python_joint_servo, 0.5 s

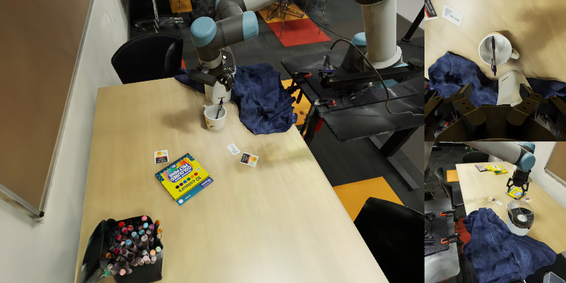R joints -184 -57 78 -98 -107 -49, 646 14 219, -23 -27 -93, 73 -69 2, 85. Camera 855 756 820, -15 -61 -78, -97 25 -1
arm.servo_j([-3.217, -0.996, 1.363, -1.717, -1.865, -0.850])
arm.gripper.move(0.085)

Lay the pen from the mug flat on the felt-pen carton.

arm.servo_j([-3.196, -0.941, 1.329, -1.724, -1.883, -0.909])
